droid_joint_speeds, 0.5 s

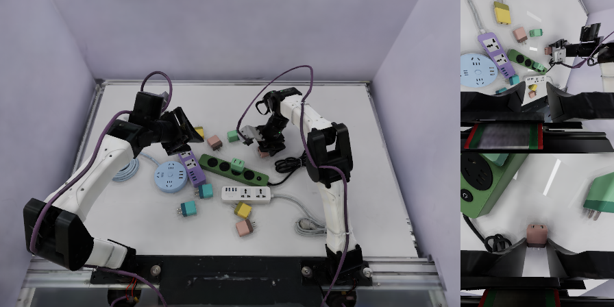R joints 19 136 115 -72 -21 -95, 418 -129 22, -16 34 -93, 91 41 -1, 42. L joints -20 81 71 -37 17 -46, 323 113 205, 52 -49 -71, 15 -76 63, 51. Camera -162 -4 934, 52 1 -85, 1 -100 -1

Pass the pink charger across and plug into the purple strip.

[0.01, -0.01, 0.28, -0.30, 0.00, 0.00, 1.00, -0.02, -0.01, -0.17, 0.25, -0.05, -0.19, 0.42]
